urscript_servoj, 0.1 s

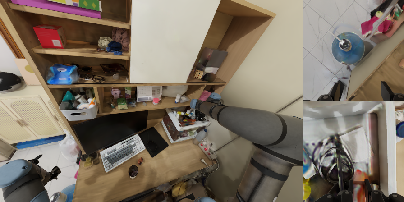R joints -118 -119 -91 -55 93 67, 532 -723 300, 9 0 -100, -99 8 -9, 20. L joints -56 -87 -153 -21 92 -11, 334 379 222, 12 12 -98, 70 -71 0, 65. Camera 76 0 971, 72 -33 -61, -29 -94 15
servoj([-2.0554, -2.0719, -1.5938, -0.9635, 1.6170, 1.1614]) # right
rq_move(197) # right
servoj([-0.9791, -1.5119, -2.6668, -0.3595, 1.6048, -0.1941]) # left
rq_move(67) # left

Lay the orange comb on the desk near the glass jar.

servoj([-2.0756, -2.0169, -1.6391, -0.8958, 1.6610, 1.1464]) # right
rq_move(255) # right
rq_move(69) # left
